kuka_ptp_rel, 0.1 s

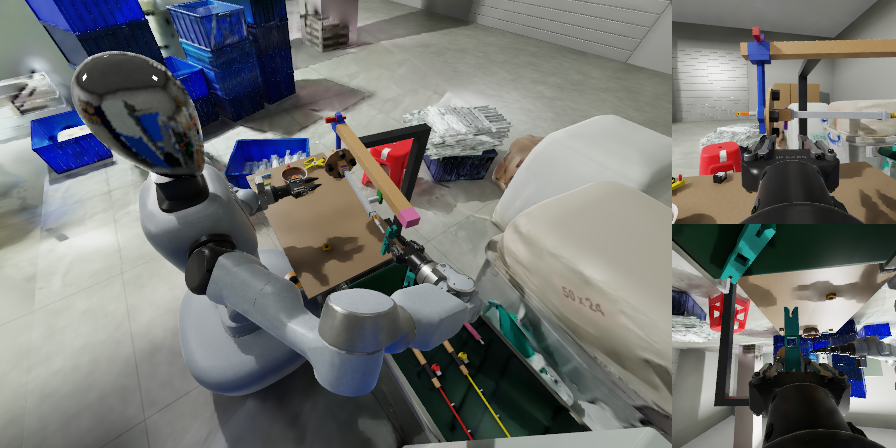R joints -114 -34 44 83 -79 -27 71, 482 -220 635, 14 94 -32, -99 15 3, 28. L joints 100 -39 -14 -138 -26 -7 -37, 420 190 585, 99 -14 2, -14 -99 -1, 40. Camera 75 -585 1304, 32 57 -76, 87 -49 0

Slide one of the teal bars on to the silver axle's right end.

R: PTP_REL {A1 -0.52, A2 0.70, A3 1.04, A4 -0.08, A5 -0.41, A6 0.62, A7 -0.01}
R: GRIP(0.6)
L: GRIP(40.4)
